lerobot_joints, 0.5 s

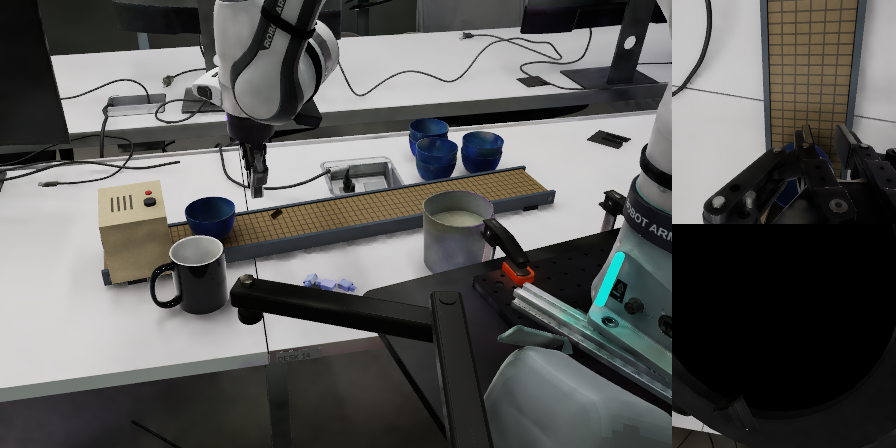R joints 31 47 -2 -108 -15 163 -41, 564 309 126, 17 -3 -99, -98 8 -17, 25. Camera -384 528 667, 79 -30 -54, -36 -93 0
{"j1.pos": 31.4, "j2.pos": 47.5, "j3.pos": -2.3, "j4.pos": -107.8, "j5.pos": -14.6, "j6.pos": 162.6, "j7.pos": -40.9, "grip.pos": 29}

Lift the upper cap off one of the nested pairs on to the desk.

{"j1.pos": 24.7, "j2.pos": 43.8, "j3.pos": -2.4, "j4.pos": -115.6, "j5.pos": -16.0, "j6.pos": 168.9, "j7.pos": -47.0, "grip.pos": 29}
